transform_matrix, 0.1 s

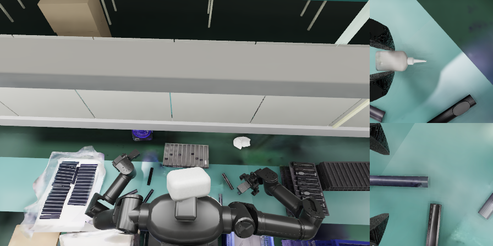R 257 -420 53, 0 0 -100, 83 56 0, 92. L 322 407 49, 0 0 -100, -67 -74 0, 35. Camera -83 7 1436, 52 1 -85, 3 -100 1
right matrix: -0.563 0.826 -0.002 0.257 0.826 0.563 0.005 -0.420 0.005 0.000 -1.000 0.053; gripper: 0.092
left matrix: 0.743 -0.669 -0.002 0.322 -0.669 -0.743 0.004 0.407 -0.004 -0.001 -1.000 0.049; gripper: 0.035

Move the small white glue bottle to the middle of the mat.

right matrix: -0.563 0.826 -0.003 0.256 0.826 0.563 0.005 -0.420 0.005 0.001 -1.000 0.053
left matrix: 0.742 -0.670 -0.002 0.323 -0.670 -0.742 0.004 0.407 -0.004 -0.002 -1.000 0.051; gripper: 0.020
